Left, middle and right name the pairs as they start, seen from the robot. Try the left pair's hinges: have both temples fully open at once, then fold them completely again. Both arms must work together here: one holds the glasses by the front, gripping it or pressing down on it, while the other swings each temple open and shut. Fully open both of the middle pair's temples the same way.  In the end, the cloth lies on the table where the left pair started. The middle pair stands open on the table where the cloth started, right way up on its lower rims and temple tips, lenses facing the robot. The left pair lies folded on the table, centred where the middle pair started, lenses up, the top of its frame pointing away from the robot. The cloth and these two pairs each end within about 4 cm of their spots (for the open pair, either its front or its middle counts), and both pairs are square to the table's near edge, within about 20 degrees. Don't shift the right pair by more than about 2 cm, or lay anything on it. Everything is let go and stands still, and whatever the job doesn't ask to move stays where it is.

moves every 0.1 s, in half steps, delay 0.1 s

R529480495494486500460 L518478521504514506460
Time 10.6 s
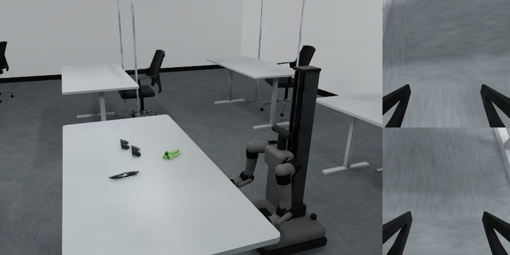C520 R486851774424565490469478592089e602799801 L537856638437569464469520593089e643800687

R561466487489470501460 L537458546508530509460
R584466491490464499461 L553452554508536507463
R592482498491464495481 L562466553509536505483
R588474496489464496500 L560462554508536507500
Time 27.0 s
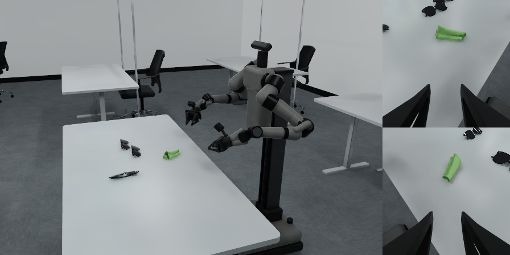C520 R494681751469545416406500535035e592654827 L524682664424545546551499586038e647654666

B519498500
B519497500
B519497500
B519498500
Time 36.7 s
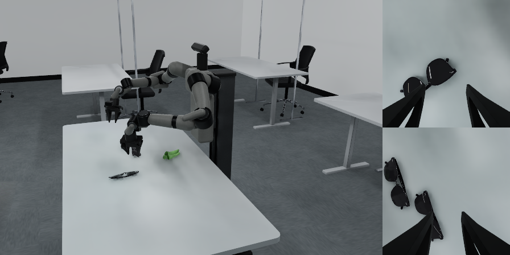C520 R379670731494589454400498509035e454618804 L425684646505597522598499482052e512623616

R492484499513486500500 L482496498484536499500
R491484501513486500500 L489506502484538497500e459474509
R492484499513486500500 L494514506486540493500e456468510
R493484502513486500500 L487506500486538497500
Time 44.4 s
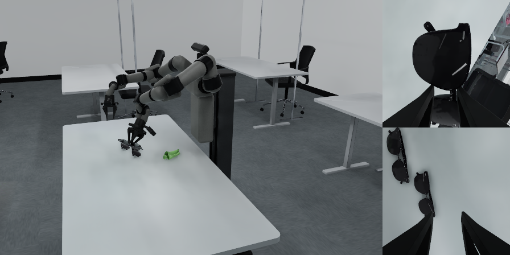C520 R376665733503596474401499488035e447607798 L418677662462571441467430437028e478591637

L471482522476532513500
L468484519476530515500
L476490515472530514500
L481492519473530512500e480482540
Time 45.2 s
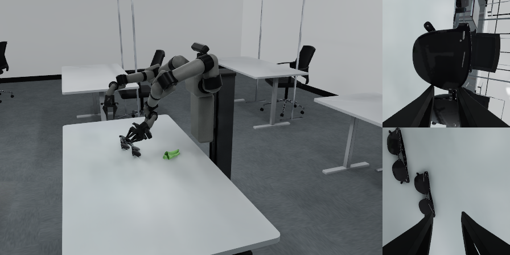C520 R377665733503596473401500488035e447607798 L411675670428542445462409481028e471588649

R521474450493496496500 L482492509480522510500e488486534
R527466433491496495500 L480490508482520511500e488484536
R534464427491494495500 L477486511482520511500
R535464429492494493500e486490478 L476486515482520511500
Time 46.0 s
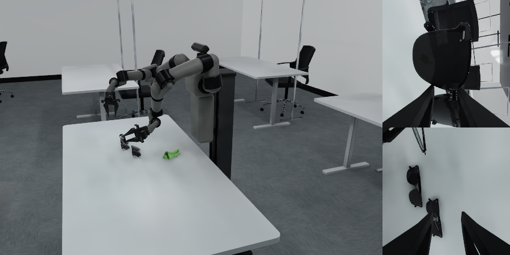C520 R384655713508593465401503485035e443606792 L406674675410520461473405515028e467588658

R534466431489496494500 L483490511482520511500
R532466431491494495500 L483492511480522510500
R532464433491494495500 L482490511480520510500
R530488430493496496500 L481490512480520510500e499522491
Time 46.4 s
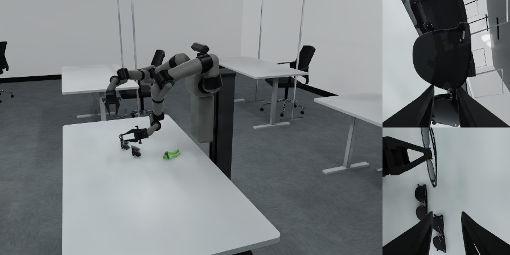C520 R389650700512590459402505483035e440607786 L403674677404510472482406529028e466590660

R526512435493496496500 L482490515480522510500e501528484
R524522443495496496500 L487496506485516507500
R510528465e493516477 L489494494490508505500
R505536480 L492494491492502504500
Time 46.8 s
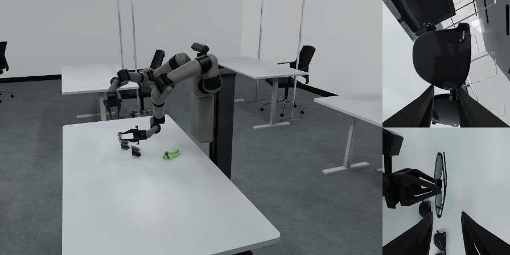C520 R394650688515588456402506480035e437610780 L401673680401503485491409541028e466594659

R503532484 L495494496e505514480
R505524485 L495494496e506516477
R505522487 L497496490
R503520491 L498496493
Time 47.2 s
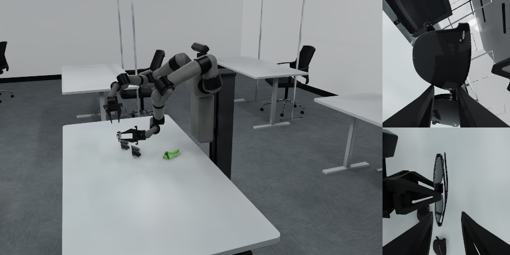C520 R395656686515588456402507480035e437612777 L400673680401501486493410543028e467596657

R503518492
R503518492 L499496497
R501518492
R503516492 Le505506487
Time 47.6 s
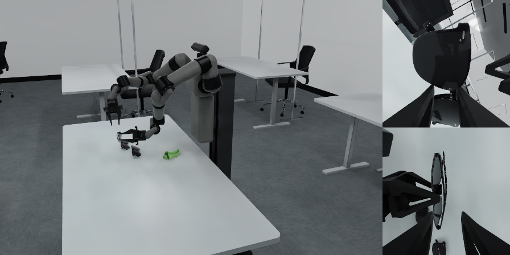C520 R395658684515588456402507480035e437614776 L400673679401501485493410543028e467596656

R502510494 Le504506489
R501506498
R501504498
R503504499
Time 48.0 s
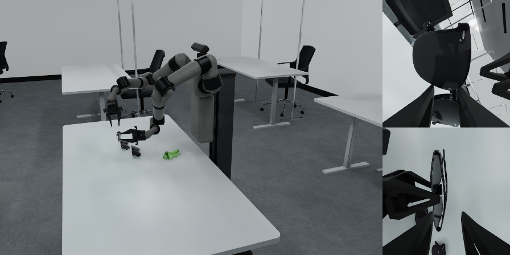C520 R395660684516588456402507480035e437614776 L400673679401501485493410544028e467596655

R503504499
R502504501
R503502499
hold
hold
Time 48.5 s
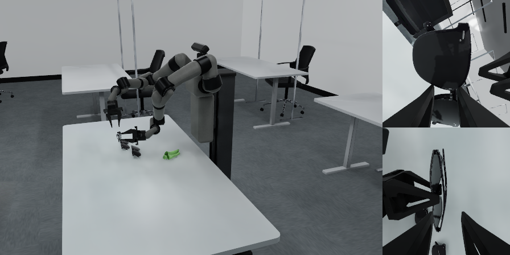C520 R395660684516588456402507480035e437615776 L400673679401501485493410544028e467597655

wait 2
R499516510
R496528518
R497532522501500498500
R493518521
R494514517
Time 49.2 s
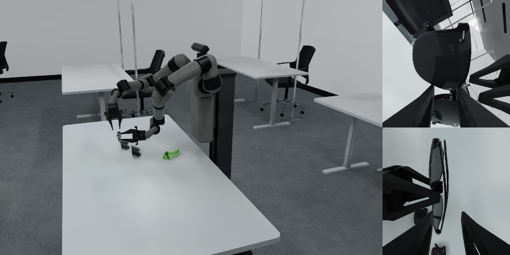C520 R396665685517588456402508479035e438617777 L400673679401501485493410544028e467597655

R492514516
R494518519
R494514517
R492514516
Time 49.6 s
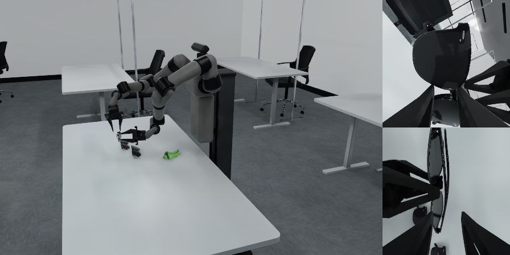C520 R395668687517588456403508479035e439618778 L400673679401501485493410544028e467597655

R493512514503502499500
R493512514
R493508514
R494504511
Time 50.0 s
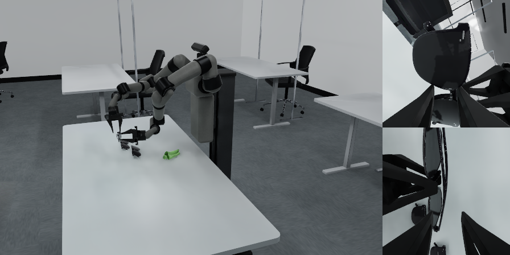C520 R395670688517588456402509480035e439619779 L400673679401501485493410544028e467597655

R495502509
R495500509
R495500509
R495500509
R496500507
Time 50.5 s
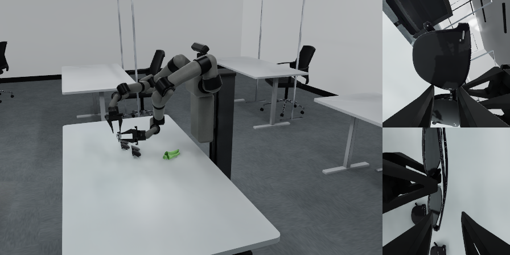C520 R395671689517588456402509480035e439619779 L400673679401501485493410544028e467597655

R499500504
hold
hold
hold
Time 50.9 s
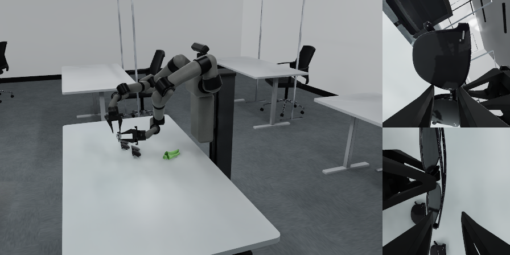C520 R394671690517589457402509480035e439619780 L400673679401501485493410544028e467597655

hold
R498504499497502501500
R498508499495504502500
R499512497
R505512491
R504506489
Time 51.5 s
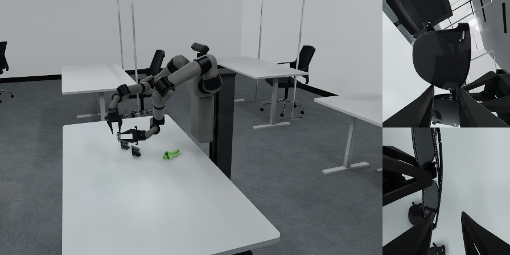C520 R394673690515588455402508482035e440621780 L400673679401501485493410544028e467597655

R502510488
R501512485
R500508487
R502508488
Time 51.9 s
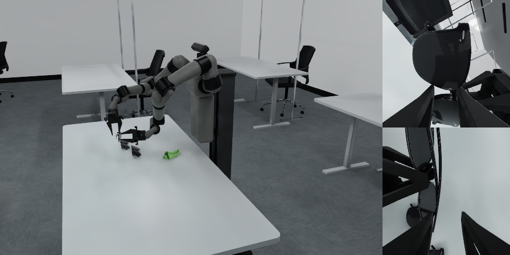C520 R393675689515588455402508483035e440622779 L400673679401501485493410544028e467597655

R499508489
R496508494499510496500
R492506497501518490500
R490502499501526485500
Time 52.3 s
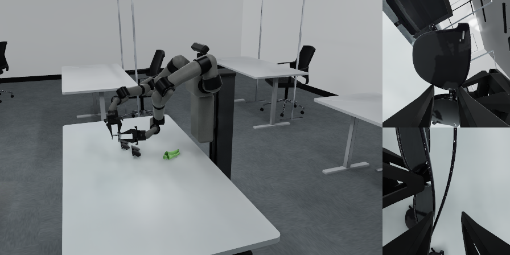C520 R393676689515588454401510486035e440623778 L400673679401501485493410544028e467597655

R487498495501530485500
R486498491501528485500
R489500488501526485500
R493498489499520489500
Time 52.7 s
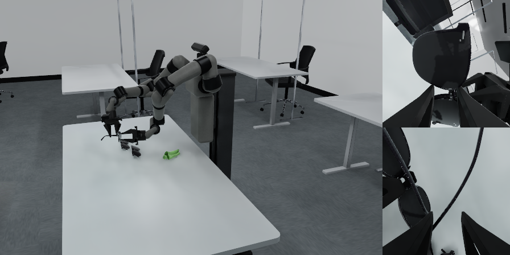C520 R390677690515587453402520506035e439625774 L400673679401501485493410544028e467597655

R492498491499518491500
R490502492499518489500
R488502492502520488500
R495500490501512492500
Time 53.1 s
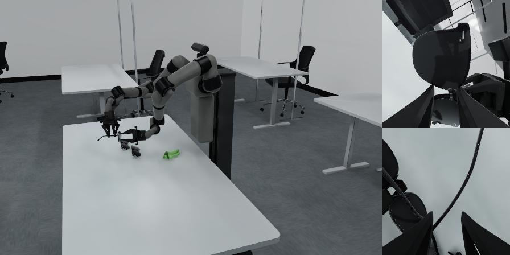C520 R387678689514586452405526519035e439627771 L400673679401501485493410544028e467597655

R495496490500510494500
R489496494498514493500
R487498495501518492500
R492498493500514494500
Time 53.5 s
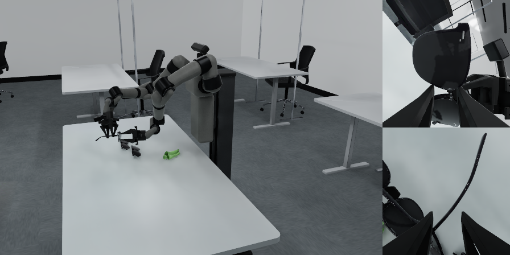C520 R385678689514586451409531528035e438628768 L400673679401501485493410544028e467597655

R499502496501514492500
R497502501499518489500
R496506505500520487500
R499506502501512492500e498496495
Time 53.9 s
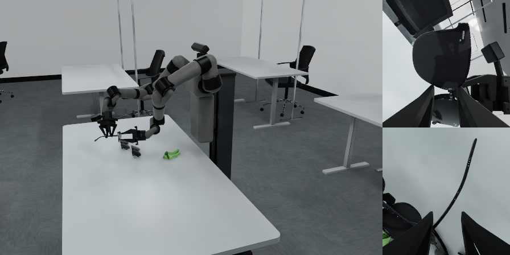C520 R383678691513585450415536539035e438629765 L400673679401501485493410544028e467597655

R502504501501512492500e498496495
R498502506501516492500
R495500509501518492500
R502502501501512492500
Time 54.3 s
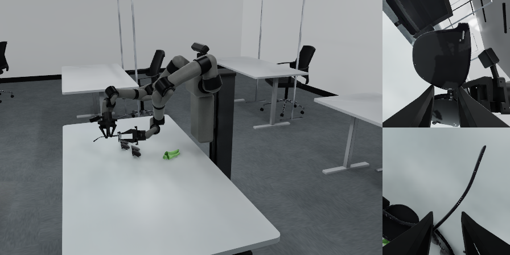C520 R382680693512585449422540548035e438630764 L400673679401501485493410544028e467597655

R508508501501512490500
R503504503499516489500
R503504503499514491500
R506506500500508494500
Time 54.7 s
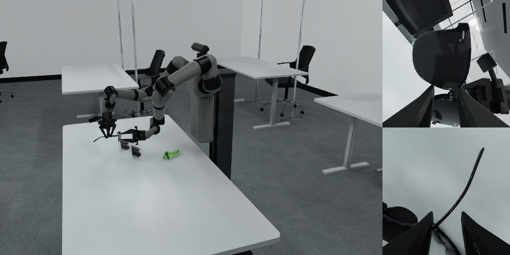C520 R381681695511585448429543556035e439632763 L400673679401501485493410544028e467597655

R505504498
R502502501
R501500503e495486509
R501500503e496484511
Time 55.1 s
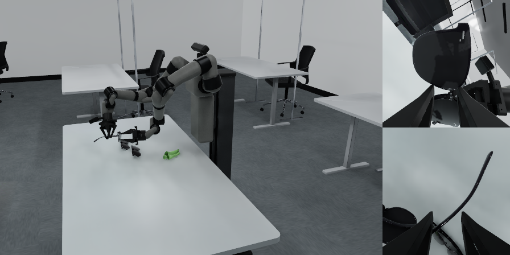C520 R382682695512584447432546557035e439633763 L400673679401501485493410544028e467597655

R494500511
R493496508
R497500508
R499502510
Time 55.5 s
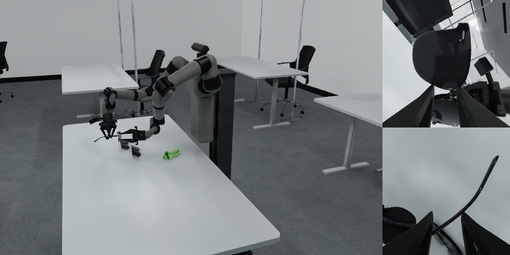C520 R382682695512584447432546557035e439632764 L400673679401501485493410544028e467597655

R498502512
R500500500500500500500
hold
hold
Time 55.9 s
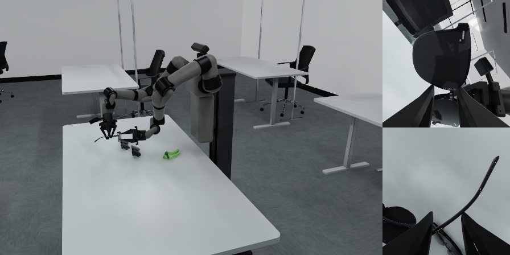C520 R382682696513583446432547556035e439631765 L400673679401501485493410544028e467597655

hold
R499476515
R496452530504500501500
R492448525504486508500
R484452503499472516500
R495460484496466518500
